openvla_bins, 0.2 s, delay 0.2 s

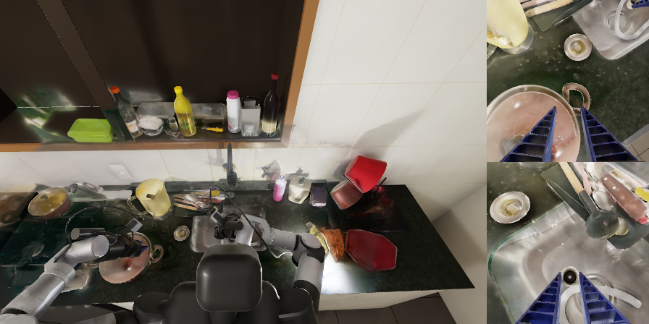R -139 346 1105, -58 18 79, 57 -61 55, 24. L -439 363 917, 25 26 93, 86 39 -34, 35. Camera 1107, 0 -67 -75

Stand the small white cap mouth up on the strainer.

85 134 125 127 114 113 35 128 128 128 128 128 128 89
